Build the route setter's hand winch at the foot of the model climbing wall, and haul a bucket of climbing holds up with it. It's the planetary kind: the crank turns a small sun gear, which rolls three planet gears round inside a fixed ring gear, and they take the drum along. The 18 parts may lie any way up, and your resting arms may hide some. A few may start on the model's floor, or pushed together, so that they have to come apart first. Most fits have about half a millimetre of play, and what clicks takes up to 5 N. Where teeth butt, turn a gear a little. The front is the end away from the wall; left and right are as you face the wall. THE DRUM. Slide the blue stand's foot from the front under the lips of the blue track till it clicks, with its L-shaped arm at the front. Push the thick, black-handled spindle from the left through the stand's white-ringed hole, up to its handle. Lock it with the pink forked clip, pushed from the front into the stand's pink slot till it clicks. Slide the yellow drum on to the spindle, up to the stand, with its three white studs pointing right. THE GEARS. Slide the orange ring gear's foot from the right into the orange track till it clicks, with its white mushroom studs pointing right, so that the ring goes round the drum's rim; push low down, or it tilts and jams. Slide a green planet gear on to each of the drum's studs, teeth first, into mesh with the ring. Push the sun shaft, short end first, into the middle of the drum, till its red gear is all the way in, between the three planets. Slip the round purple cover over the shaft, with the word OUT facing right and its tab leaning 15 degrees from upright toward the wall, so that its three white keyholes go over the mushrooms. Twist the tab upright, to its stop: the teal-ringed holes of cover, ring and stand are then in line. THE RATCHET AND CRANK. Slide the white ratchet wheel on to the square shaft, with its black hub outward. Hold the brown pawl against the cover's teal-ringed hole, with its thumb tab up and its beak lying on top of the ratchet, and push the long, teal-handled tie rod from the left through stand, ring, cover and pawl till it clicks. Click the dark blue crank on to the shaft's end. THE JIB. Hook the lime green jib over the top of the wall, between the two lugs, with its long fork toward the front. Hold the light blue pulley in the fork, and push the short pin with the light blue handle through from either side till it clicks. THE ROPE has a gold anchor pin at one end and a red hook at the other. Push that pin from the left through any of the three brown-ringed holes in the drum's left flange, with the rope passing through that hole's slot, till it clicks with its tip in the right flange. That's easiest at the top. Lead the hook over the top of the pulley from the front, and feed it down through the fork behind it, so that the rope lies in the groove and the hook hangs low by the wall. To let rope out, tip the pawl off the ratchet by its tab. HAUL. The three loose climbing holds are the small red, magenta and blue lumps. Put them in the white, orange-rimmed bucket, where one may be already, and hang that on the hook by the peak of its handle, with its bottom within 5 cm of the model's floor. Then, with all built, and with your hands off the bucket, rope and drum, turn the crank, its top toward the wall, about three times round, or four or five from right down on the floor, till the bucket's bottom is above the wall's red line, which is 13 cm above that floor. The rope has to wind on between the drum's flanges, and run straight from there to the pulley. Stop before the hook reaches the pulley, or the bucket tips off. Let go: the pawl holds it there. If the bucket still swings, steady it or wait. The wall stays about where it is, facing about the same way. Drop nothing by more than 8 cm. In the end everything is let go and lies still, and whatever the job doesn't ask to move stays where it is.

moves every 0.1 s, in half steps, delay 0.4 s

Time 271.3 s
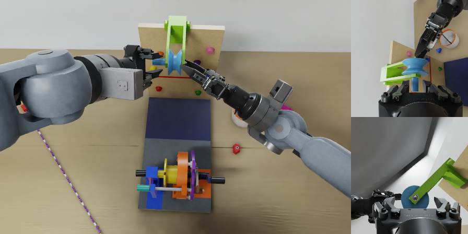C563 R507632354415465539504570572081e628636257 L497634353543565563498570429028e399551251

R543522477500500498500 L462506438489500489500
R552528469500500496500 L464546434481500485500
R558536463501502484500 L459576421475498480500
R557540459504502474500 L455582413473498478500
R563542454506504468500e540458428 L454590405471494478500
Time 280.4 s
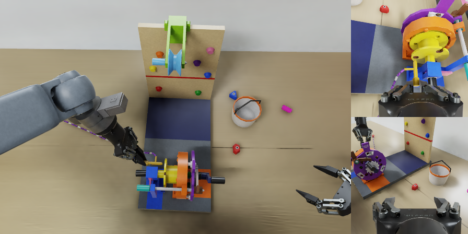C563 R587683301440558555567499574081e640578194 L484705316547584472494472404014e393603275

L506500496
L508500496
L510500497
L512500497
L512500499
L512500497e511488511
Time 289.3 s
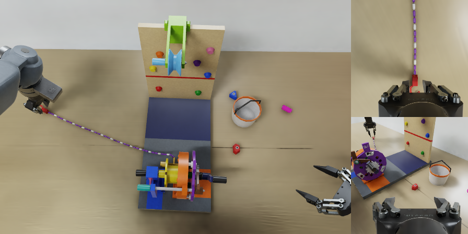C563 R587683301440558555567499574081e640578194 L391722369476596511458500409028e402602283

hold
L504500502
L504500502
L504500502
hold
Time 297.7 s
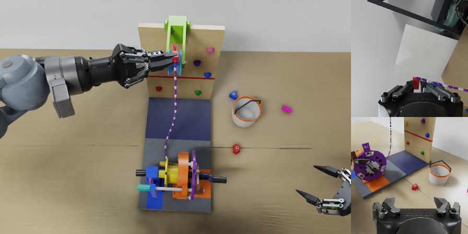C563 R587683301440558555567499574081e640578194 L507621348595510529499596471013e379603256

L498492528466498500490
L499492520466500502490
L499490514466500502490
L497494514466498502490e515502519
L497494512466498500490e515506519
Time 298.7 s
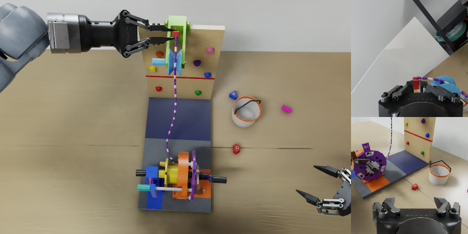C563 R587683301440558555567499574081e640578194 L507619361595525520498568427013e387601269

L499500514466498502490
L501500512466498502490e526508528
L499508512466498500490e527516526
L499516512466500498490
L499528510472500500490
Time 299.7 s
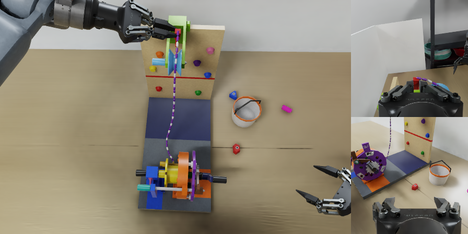C563 R587683301440558555567499574081e640578194 L507624365594534501497511401013e400601281

L500510500
L502510500496500500490
L502510500
L502514500494500500490
L502514500494500500490
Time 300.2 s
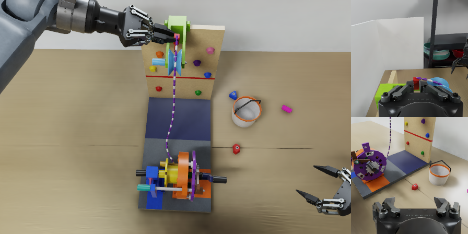C563 R587683301440558555567499574081e640578194 L507627365594534499497505400013e401602282

L500510500494500502490
L500504498
hold
hold
hold
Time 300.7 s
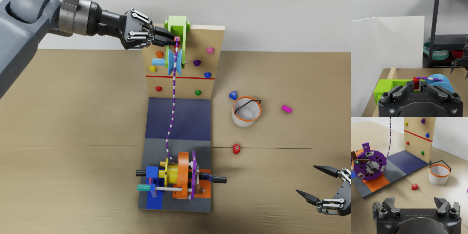C563 R587683301440558555567499574081e640578194 L507630365594534498498501400013e402603282

R465492520498492502460
R429486540498484504460
R402476558500478506469
R396478562498476506487
R396474568500474506500
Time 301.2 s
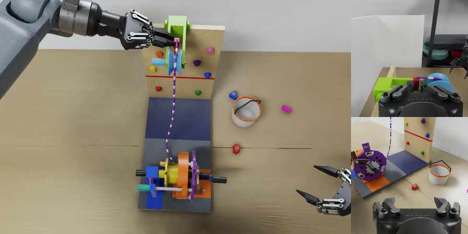C563 R586683302439559554566500575077e640580195 L507630365594534498498500400013e402603283

R398474568500476506500
R398474568500478506500
R398474568500476506500
R398474570500476506500
R399476572498478506500e455612618
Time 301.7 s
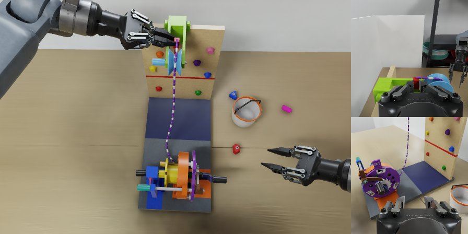C563 R560679315427557537549506587041e645600211 L507630365594534498498500400013e402603283

R400476570498478508500e439602623
R397476572497478510500
R401480572498478506500
R399478572498478506500
R447488547498488502500
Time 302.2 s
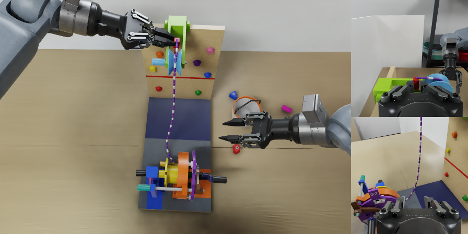C563 R532673330417553518527510596041e639627239 L507630365594534498497500400013e402603283

R491496521
R511502509
R504502502
R504502502
R504502502
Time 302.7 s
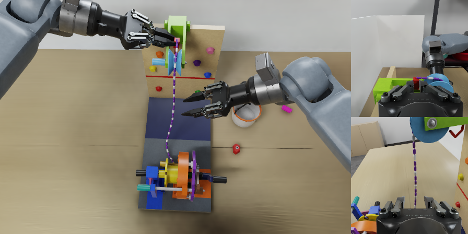C563 R510669343413549502509513599041e622638265 L507630365594534498498500400013e402603283

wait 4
R486508501
R472516500
R460522498
R464524496
R476514497
R482512499
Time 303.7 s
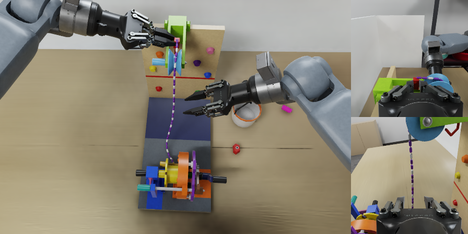C563 R509670344413550503510512599041e622638265 L507630365594534498498500400013e402603283

R482512501
R480514497e498496506
R484510499e500494504
R490504499
R494498502502502502460
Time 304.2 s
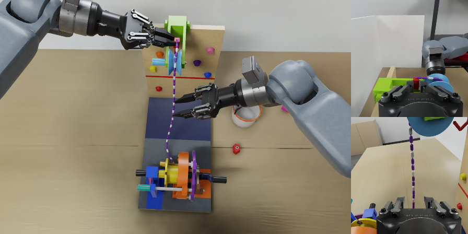C563 R503673344413550503510512599040e619640267 L507630365594534498498500400013e402603283

R496498500500502502460
R496498496500500502471
R496498498500500500491
R496498498
hold
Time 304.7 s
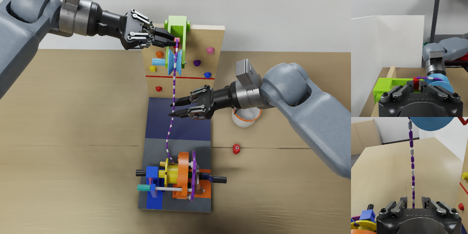C563 R500676344413550503511513599010e618640268 L507630365594534498498500400013e402603283

hold
R498504500
R498510500
R498514500
R502516500
R502516500
R504514500e504490502
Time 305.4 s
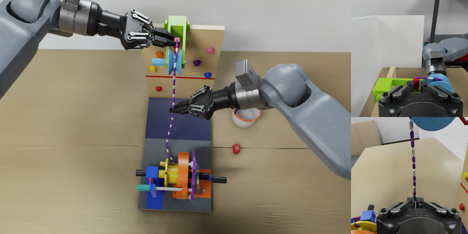C563 R500676344413550503511513599004e618640268 L507630365594534498497500400013e402603283

R504512500e504490502
R506514500
R506514500
R506512500
R504512500
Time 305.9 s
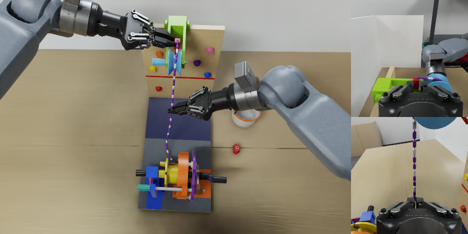C563 R499676344413549503510512599004e618640268 L508630364594534497497500400013e402603283

R504512500
R504512500
R504512500 L500500504502500498514
R504512498 L500500504502500498508
R504512498 L498502504500500500506
R502508498
R502506500
R502504500
R502504500
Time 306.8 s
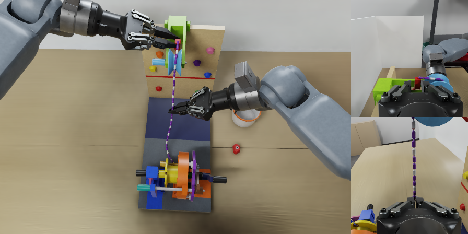C563 R500677344413549503511512599004e618639268 L508630365594534497497501400021e402603283

R502504500
R502504500 L486494501
R500504498 L474488498
L450480501
L436476504
L418478499
L406482492
R500492502 L406492466
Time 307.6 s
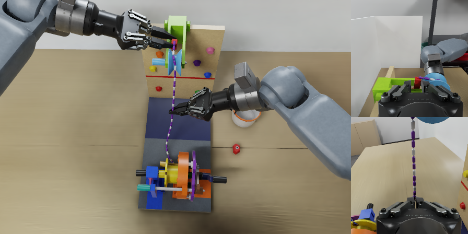C563 R500678344413550503511513599004e618639268 L503629363594534496496500400021e400603281

R500492502 L411498451
R498494502 L448502465e466512466
R498494500 L489504485e491512489
R498496500 L511502489
L504504492
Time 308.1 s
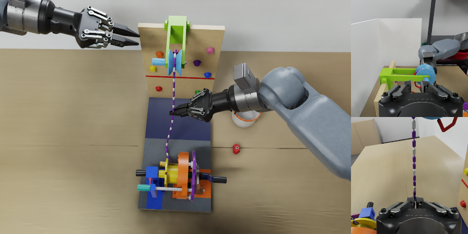C563 R500679344414550503511513599004e618639268 L483625360594534498498501400021e393602275

L502504494
L502504494
L502502496
hold
hold
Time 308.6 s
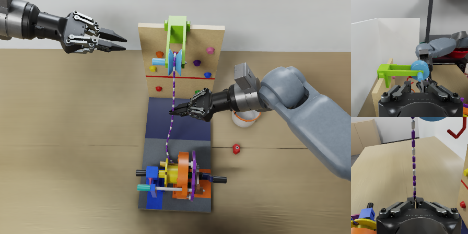C563 R500678344413550503511513599004e618639268 L478625358594534498498501400021e389603271

R500476498494502502497
R500452498488506501497
R504438498486510501497
R504440496486510499497
R502444494484508499497
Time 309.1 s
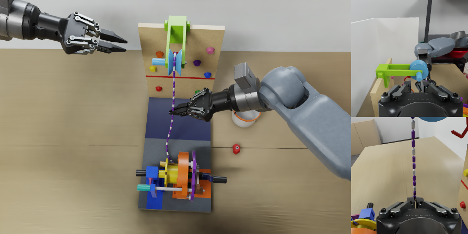C563 R500677344413550503511514598004e618639268 L479625357594534497497501400021e389603271

R500442496486508501497e512460507
R502444498486508501497e516448507
R506446496484508497497
R504454496488508497497
R506464498492506498497
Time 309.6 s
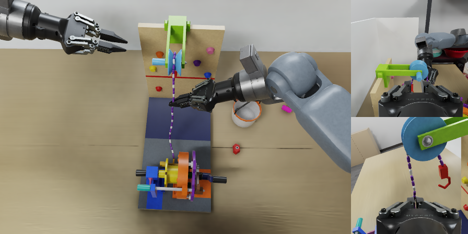C563 R500661343413548503519529594004e620633269 L479625357594534497497501400021e389603271

R504476496490504497497
R504480498492504498497e508442500
R506492500
R506502500
R502504498
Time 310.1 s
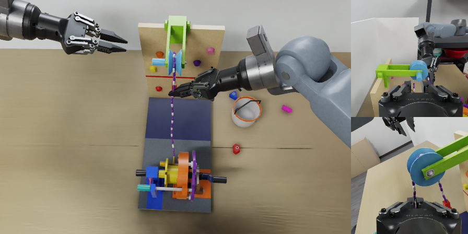C563 R500649342413549503524539589004e624619270 L479625357594534497497501400021e389603271

hold
hold
hold
hold
hold
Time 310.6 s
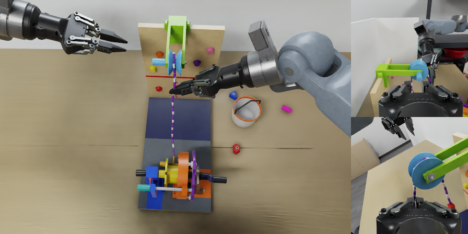C563 R501647342413550503526541588004e625613271 L479625357594534497497501400021e389603271

hold
R500502500500500500519 L487514485500496500500
R500502500500500500519 L474528470500494502500
R500500500500500500515 L459544455498492504500
Re502464500 L461550446498492504500
R518490499e511452491 L457556441498492504500
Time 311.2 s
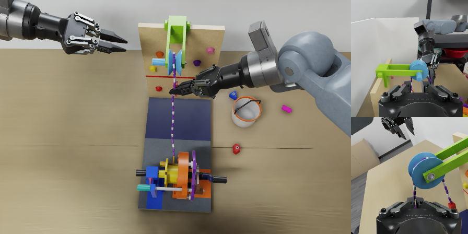C563 R501648342413550503526541587005e625612271 L478625357594534498497501400021e388603269

R540480500 L458556439498492502500
R558474501498504498500 L457554441498492502500
R566480498496508496500 L457556441498492504500
R556514495495516490518e528464462 L459554441498492504500
R541546492491522483518e520450467 L457554441496492504500
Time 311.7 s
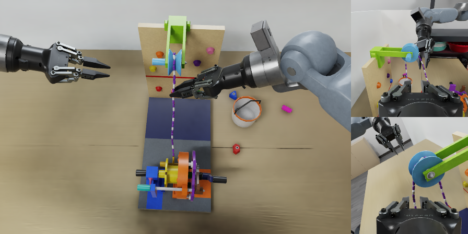C563 R503647342413550502526541587022e626607269 L467636346593536506506500400021e377606254

R541576484486528473512 L457554441498490504500
R551586483484534469500 L457554443498490502500
R557594479484536467500 L457554441498492502500
R557596479482538467500 L457554443498492504500
R557594479482538467500 L455554443498490504500
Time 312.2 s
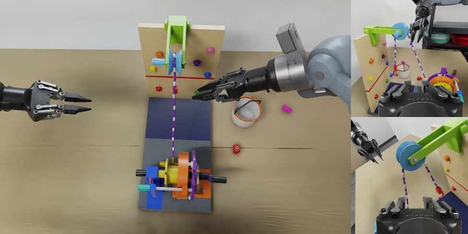C563 R518651342420559512543542580037e632600261 L455650332591540513515499401021e370608235

R557594481482538467500 L455554445496490502500
R557596481482540469500e474468527 L455554443496490502500
R557598483484540469500e466466538 L455554445498490504500
R563598484482540467500 L455554445498490504500
R563598484482540467500 L455554445498490502500
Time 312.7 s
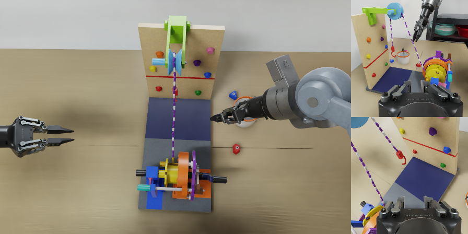C563 R533675339450583524579533552038e632588259 L443664319588542521523499403021e367607216

R567600486482540465500 L453554443498490502500
R569600486482542465500 L453554445496490504500
R546558495489526479500 L474532468498494502500e503478482
R522520499496510494500e498516506 L493510490e500484500
R514500505e508510494
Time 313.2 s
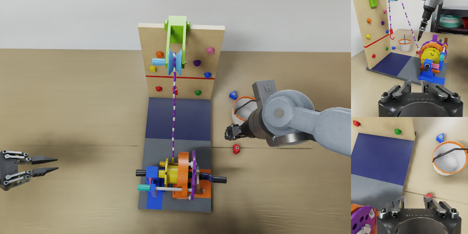C563 R549703334489597521599509512038e622585270 L429679303585545528533498405021e367605203

R510502501
R512502503
R512502501
R506500502
R504498502
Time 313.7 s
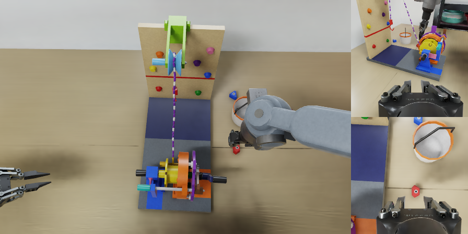C563 R553710333499599517600501502038e617588276 L426683299583546530535498406021e368602199

hold
hold
hold
hold
R502526508508506500500
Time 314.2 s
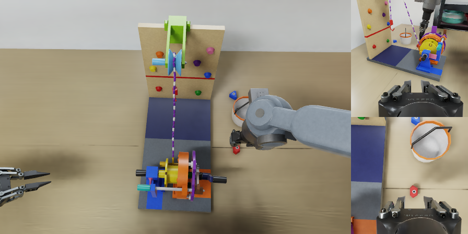C563 R555710333500599517600500501038e617588277 L426683299583546530535498406021e368602199

R501552514516514499500
R500564500510510499500
R496554498504504500500e504556508
R498544506e506554502
R502540506
R500522504
R496508502
R496502500500500500462
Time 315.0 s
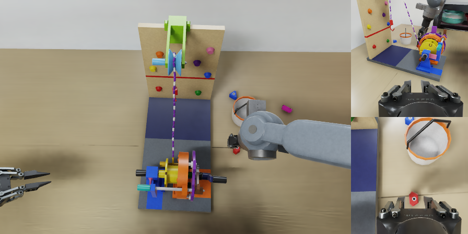C563 R555722337502597526600500492038e616596279 L426683299583546530535498406021e368602199

R496502500500500500462
R496502500500500500473
R498502498500498500480
R498502498500498500480
R498500498500500500480
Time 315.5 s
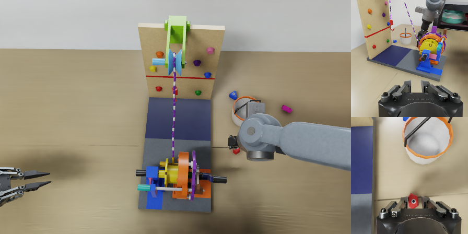C563 R555725337502597526600500492024e616599279 L426683299583546530535498406021e368602199

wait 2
R498476498
R498452498
R498434506e528492474
R500432504e530498472
R498462502
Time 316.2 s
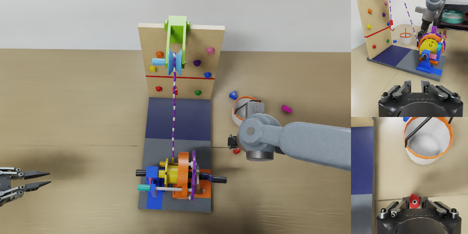C563 R555724337502597525600500492021e617599279 L426683299583546530535498406021e368602199

R498486502
R500496500
hold
R502496502
hold
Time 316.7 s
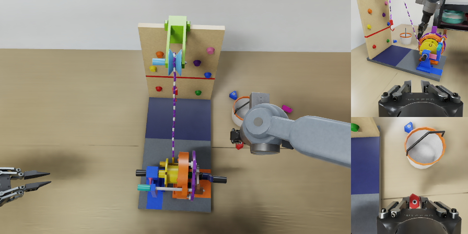C563 R555713337502597526600500492021e621597275 L426683299583546530535498406021e368602199

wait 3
R513480517504492502490
R524460535510486503490
R537440552516482503490
R541434557516478505490
R546428561518478507490
R546428565518480505490
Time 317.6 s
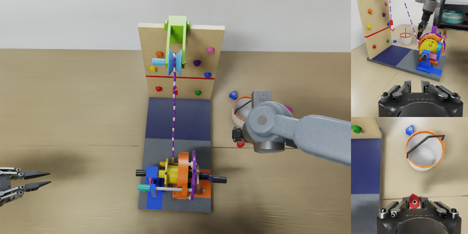C563 R558709341500596529600501497021e624596271 L426683299583546530535498406021e368602199

R530456540510490503490
R509484515
hold
hold
hold
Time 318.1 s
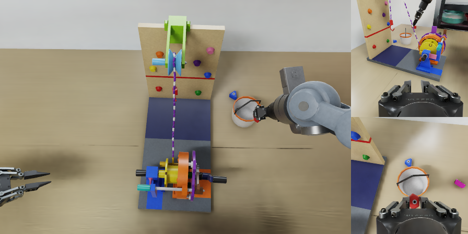C563 R567694353490591540599504515021e631593261 L426683299583546530535498406021e368602199

R496518508
R493534516
R495548518
R497550520
R497552522e476502533
R497552522e474502534
R501546522
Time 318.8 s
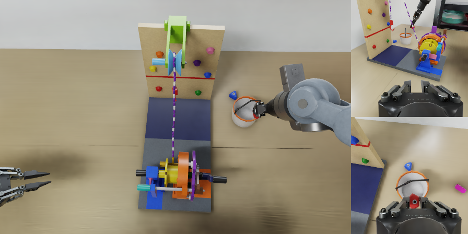C563 R566696356489591540599504516021e630593263 L426683299583546530535498406021e368602199

R501540518
R499534514
R500520508
R500516506
R500518508e487494513
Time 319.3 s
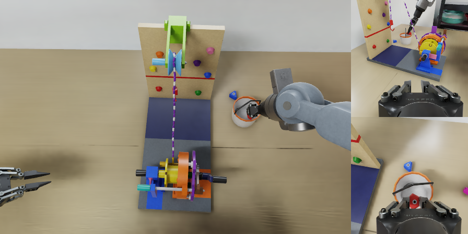C563 R565708361489591540599505516021e624595271 L426683299583546530535498406021e368602199

R498520506e485492515
R502512508
R500510508
R500512506
R498516504
